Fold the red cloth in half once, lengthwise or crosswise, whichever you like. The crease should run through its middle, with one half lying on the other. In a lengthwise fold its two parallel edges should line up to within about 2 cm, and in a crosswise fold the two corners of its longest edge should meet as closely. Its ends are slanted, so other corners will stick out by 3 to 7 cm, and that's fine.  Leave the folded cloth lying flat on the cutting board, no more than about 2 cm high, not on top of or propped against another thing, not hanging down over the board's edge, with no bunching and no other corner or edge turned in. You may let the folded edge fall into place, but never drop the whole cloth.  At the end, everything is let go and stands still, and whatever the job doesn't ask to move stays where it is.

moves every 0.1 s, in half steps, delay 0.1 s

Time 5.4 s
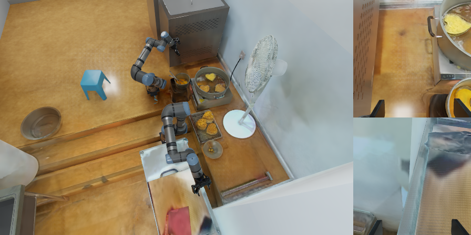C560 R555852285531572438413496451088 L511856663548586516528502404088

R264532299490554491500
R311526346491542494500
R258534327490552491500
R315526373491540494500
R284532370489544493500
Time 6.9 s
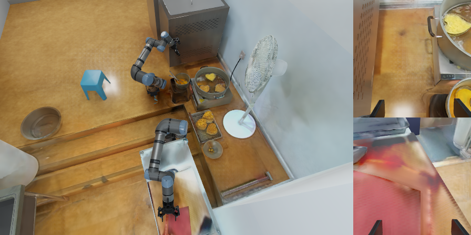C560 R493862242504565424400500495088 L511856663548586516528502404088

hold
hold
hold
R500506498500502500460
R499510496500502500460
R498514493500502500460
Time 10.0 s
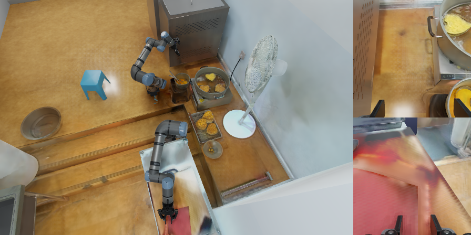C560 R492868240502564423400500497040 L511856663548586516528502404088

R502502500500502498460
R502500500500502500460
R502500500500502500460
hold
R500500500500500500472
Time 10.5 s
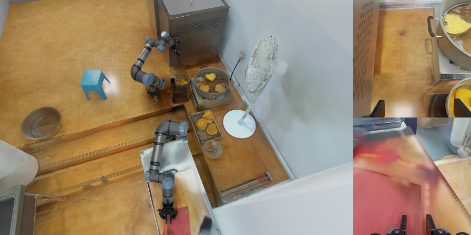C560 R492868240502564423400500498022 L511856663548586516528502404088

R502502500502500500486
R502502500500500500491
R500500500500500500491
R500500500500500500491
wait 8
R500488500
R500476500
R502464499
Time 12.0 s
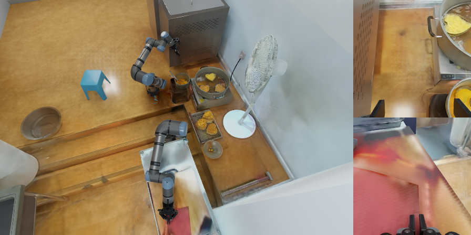C560 R492868240502564423400500498009 L511856663548586516528502404088

R502460499
R504452501
R506450501
R508446502
R508454502
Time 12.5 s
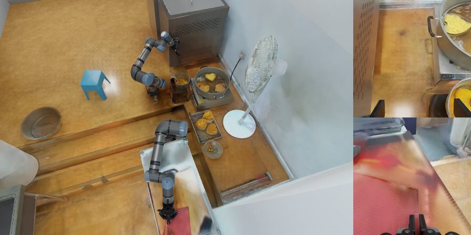C560 R492864240502565424400500498009 L511856663548586516528502404088

R510454502
R512452503
R512452501
R516450502
R518448502499500504491
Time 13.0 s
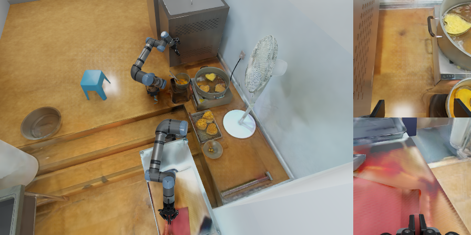C560 R494857240502565424400500498009 L511856663548586516528502404088

R518452502
R522452503499500506491
R524454504498500508491
R524458504498500510491
R528460503499500514491
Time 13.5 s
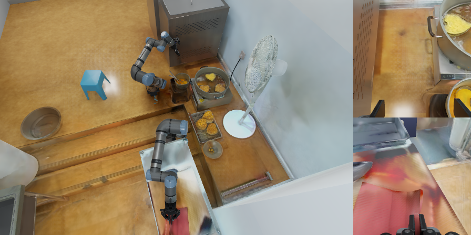C560 R497851240500565424400498498009 L511856663548586516528502404088

R532462504498500516491
R530468503498500516491
R534474502498500516491
R538480503498500518491
R534484502498500516491
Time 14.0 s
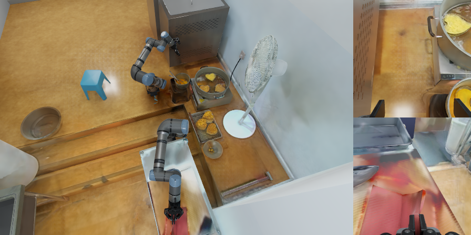C560 R501847240496564423400490498009 L511856663548586516528502404088

R536486503500500518491
R538490503499500520491
R536492503499500520491
R540496504499500522491
R542498504499500522491
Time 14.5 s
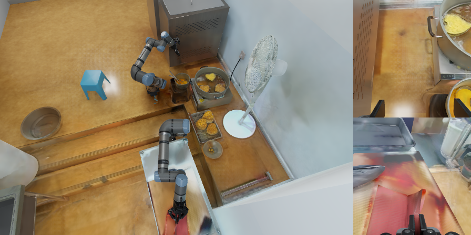C560 R507845241490563423402481498009 L511856663548586516528502404088

R538500503497500522491
R541504502497500522491
R541508502497500522491
R539512501497500522491
R538518503499500520491
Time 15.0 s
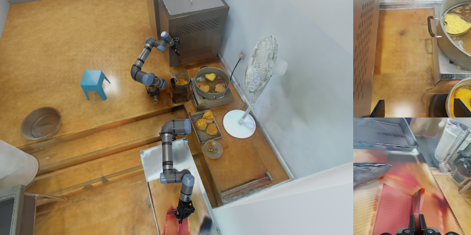C560 R513846241483561422405470498009 L511856663548586516528502404088

R536522503500500518491
R536528503500500518491
R534532502498500516491
R533534502499500514491
R530534503499500512491
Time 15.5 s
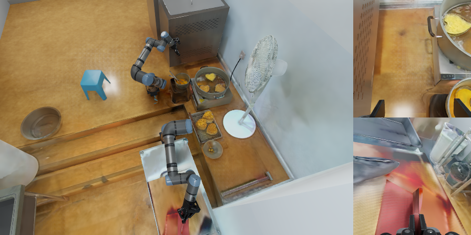C560 R518849241477558422408461498009 L511856663548586516528502404088

R522528501500500510491
R520526503498500508491
R518526502499500506491
R518526502
R518526502499500504491
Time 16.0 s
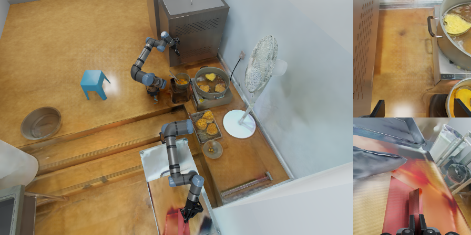C560 R522854241474557422410456498009 L511856663548586516528502404088

R514520501
R514518501
R512516501
R514516501
R512516501
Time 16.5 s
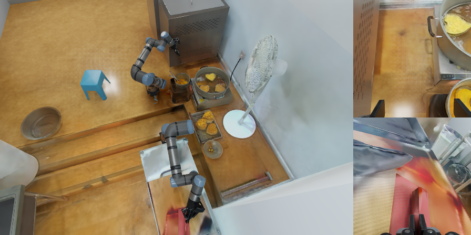C560 R524857242473556422411455498009 L511856663548586516528502404088

R512514501
R512512501
R510512500
R508510500
R508510502
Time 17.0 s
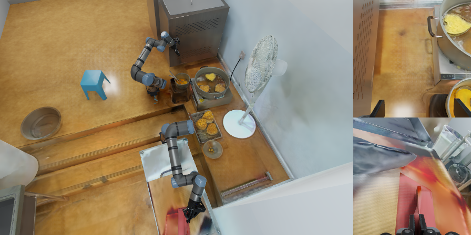C560 R526859242473556422411455498009 L511856663548586516528502404088

R508510502
R508508502
R508506502
R508506500
R508506500
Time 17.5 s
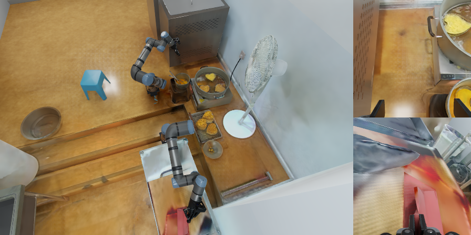C560 R527860242473556422411455498009 L511856663548586516528502404088

R506506499
R506504501
R506504501
R506504501
R508504502
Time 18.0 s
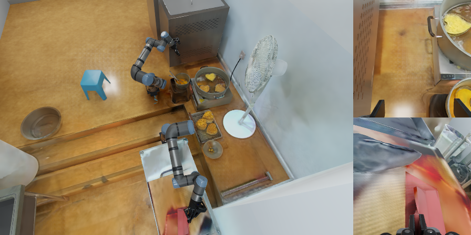C560 R528861242473556422411455498009 L511856663548586516528502404088

R508506500
R508506500
R506504501
R504502501
hold
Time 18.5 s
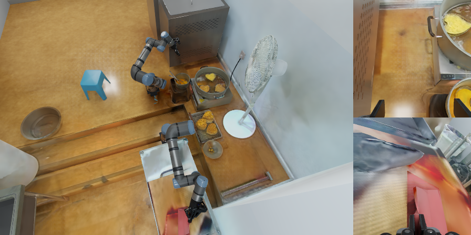C560 R529862242473556422411455498009 L511856663548586516528502404088

hold
hold
R502500500500500500540
R502498500500500500540
R508492502500500500540
R512486503500500500540
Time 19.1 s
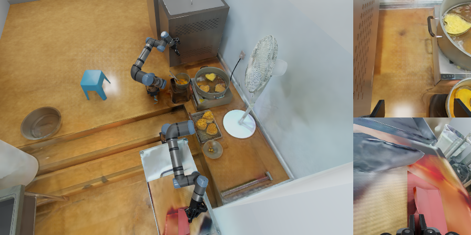C560 R529862242473556422411455498014 L511856663548586516528502404088

R519478505500500500540
R523470506500500500540
R527466507500500500540
R529464507500500500539
R531462507500500500532
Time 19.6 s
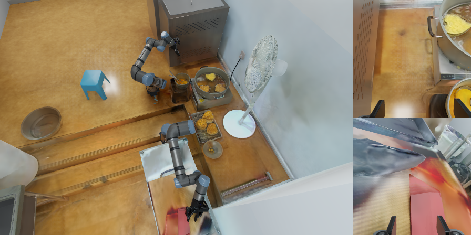C560 R532859243473556422411455498062 L511856663548586516528502404088

R527468507500500500519
R527468507500500500505
R527466507
R529464507
R531462509
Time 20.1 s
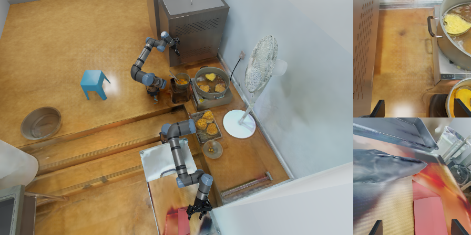C560 R536854244473556422411455498087 L511856663548586516528502404088

R531462509
R529466509
R521474505
R514482503
R508490502
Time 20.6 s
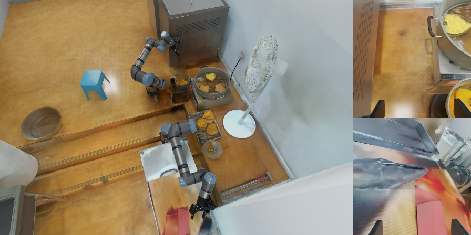C560 R540849245473556422411455498087 L511856663548586516528502404088

R504494501
R502496500
hold
hold
hold
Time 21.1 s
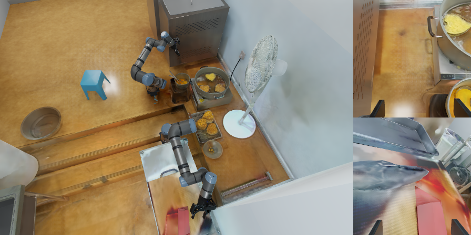C560 R541848245473556422411455498087 L511856663548586516528502404088

hold
hold
hold
hold
hold
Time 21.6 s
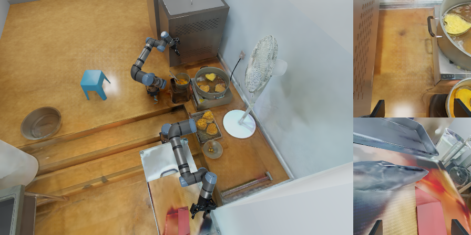C560 R541848245473556422411455498087 L511856663548586516528502404088

hold
hold
hold
hold
hold
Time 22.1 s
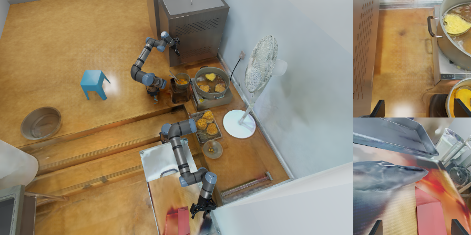C560 R541848245473556422411455498087 L511856663548586516528502404088

done
